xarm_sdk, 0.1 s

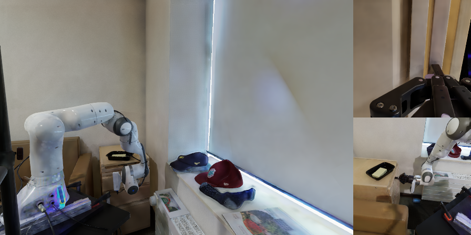R 630 194 -63, 59 81 1, -1 0 100, 0. Camera -366 -812 543, 88 46 -13, 47 -88 1
arm.set_servo_cartesian([630.2, 193.9, -63.4, 89.5, 0.3, 143.9])
arm.set_gripper_position(0)

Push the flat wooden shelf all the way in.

arm.set_servo_cartesian([625.4, 186.6, -71.9, 89.8, -0.2, 143.6])
